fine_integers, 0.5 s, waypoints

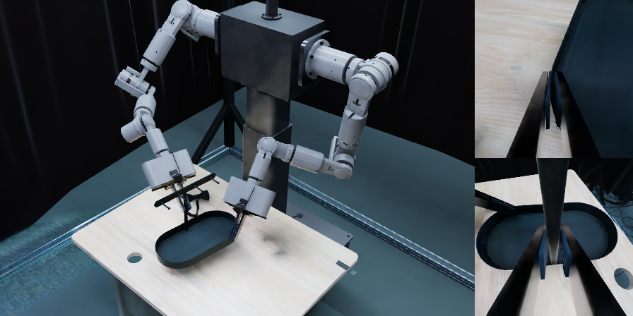R 472 42 163, 22 75 -62, 96 -28 0, 12. L 402 191 80, 66 11 -75, 16 -99 0, 3. Base. Camera 1366 1061 1276, -62 -55 -56, -66 75 0
47170,4197,16285,-19518,-14609,-9438,1151,40196,19105,8009,-28743,-2246,-10912,341,0,0,0

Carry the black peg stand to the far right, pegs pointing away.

45382,-1494,16184,-23854,-9548,-11474,0,46659,14987,7995,-30084,5475,-11477,0,0,0,0
